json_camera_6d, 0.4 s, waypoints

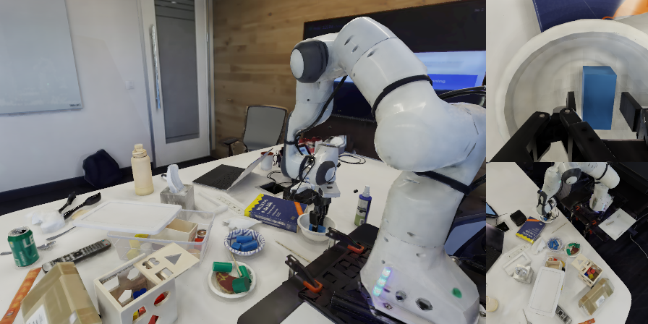R 304 263 1077, -2 94 33, 63 -24 74, 49. Camera 635, 3 -94 -33
{"arm": {"position": [0.304, 0.263, 1.077], "rotation": [-0.775, -0.228, 0.590, 0.632, -0.243, 0.736], "gripper": 0.049}}

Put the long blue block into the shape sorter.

{"arm": {"position": [0.304, 0.263, 1.079], "rotation": [-0.776, -0.227, 0.588, 0.630, -0.249, 0.735], "gripper": 0.049}}
